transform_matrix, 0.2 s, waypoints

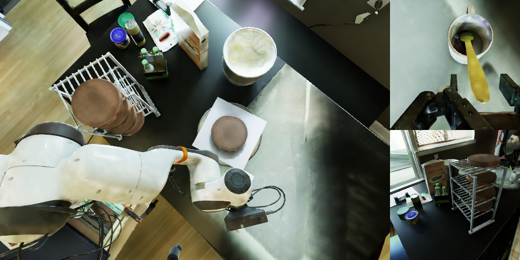R 314 -604 154, -29 -33 -90, -74 67 0, 57. Camera 430 -375 968, 7 9 -99, 54 -84 -4
matrix: -0.599 -0.745 -0.295 0.314 -0.669 0.667 -0.328 -0.604 0.441 0.001 -0.898 0.154; gripper: 0.057

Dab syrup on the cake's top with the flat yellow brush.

matrix: -0.594 -0.746 -0.300 0.314 -0.667 0.666 -0.334 -0.604 0.449 0.001 -0.894 0.154; gripper: 0.000
